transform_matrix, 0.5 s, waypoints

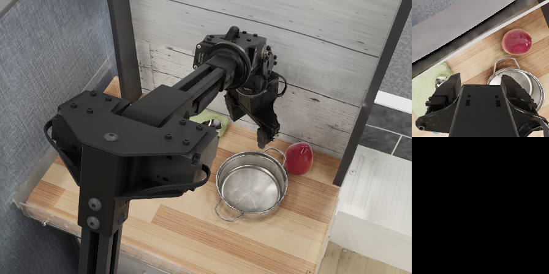R 399 -6 71, 12 -5 -99, -50 -87 -1, 49. Camera -20 -119 625, 55 24 -80, 40 -92 0
matrix: 0.857 -0.501 0.117 0.399 -0.499 -0.865 -0.051 -0.006 0.127 -0.015 -0.992 0.071; gripper: 0.049

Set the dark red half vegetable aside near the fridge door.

matrix: 0.921 -0.332 0.201 0.407 -0.322 -0.943 -0.081 -0.079 0.217 0.010 -0.976 0.065; gripper: 0.051
